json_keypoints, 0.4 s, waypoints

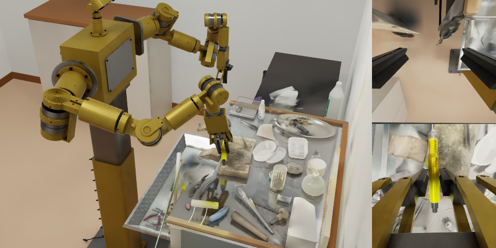R 518 -70 80, 12 29 -95, 94 27 20, 21. L 353 481 39, 2 -1 -100, -1 -100 1, 91. Camera 867 -1473 1190, -28 78 -56, 94 34 0
{"right": {"points": [503.6, -104.5, 193.6, 499.1, -75.4, 75.5, 537.3, -64.6, 83.7]}, "left": {"points": [350.5, 482.3, 158.7, 352.5, 425.9, 39.2, 353.1, 536.8, 38.3]}}

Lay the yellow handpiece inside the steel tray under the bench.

{"right": {"points": [491.2, -93.9, 205.4, 498.7, -62.3, 89.5, 517.7, -58.0, 93.6]}, "left": {"points": [350.4, 482.3, 158.6, 352.4, 425.9, 39.1, 353.0, 536.9, 38.2]}}
